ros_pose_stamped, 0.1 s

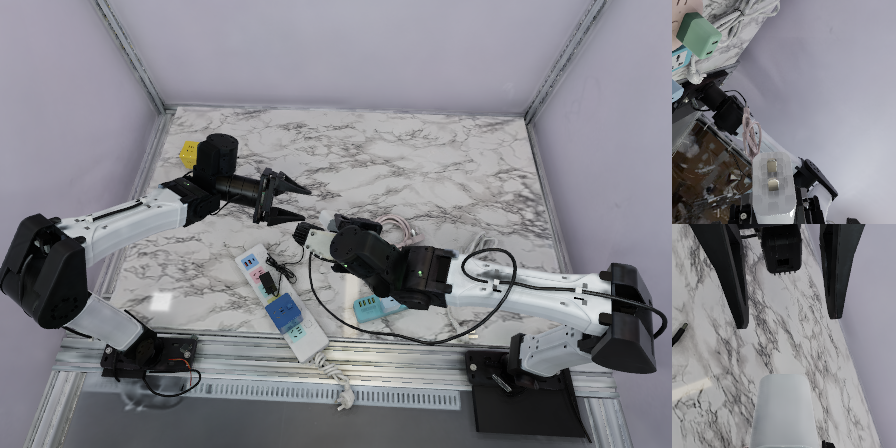R 217 -12 240, 75 44 -50, 65 -31 69, 26. L 270 62 229, -9 -97 -22, 65 -23 73, 53. Camera -114 -29 872, 47 3 -88, 4 -100 -1
right_pose: {position: {x: 0.2171, y: -0.0118, z: 0.2401}, orientation: {x: 0.644, y: 0.578, z: 0.492, w: 0.097}}
right_gripper: {position: 0.0264}
left_pose: {position: {x: 0.2702, y: 0.0620, z: 0.2290}, orientation: {x: 0.743, y: 0.245, z: -0.248, w: 0.571}}
left_gripper: {position: 0.0535}

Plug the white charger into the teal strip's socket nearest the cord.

right_pose: {position: {x: 0.2173, y: -0.0133, z: 0.2376}, orientation: {x: 0.643, y: 0.584, z: 0.486, w: 0.097}}
right_gripper: {position: 0.0000}
left_pose: {position: {x: 0.2967, y: 0.0865, z: 0.2226}, orientation: {x: 0.761, y: 0.237, z: -0.151, w: 0.584}}
left_gripper: {position: 0.0670}
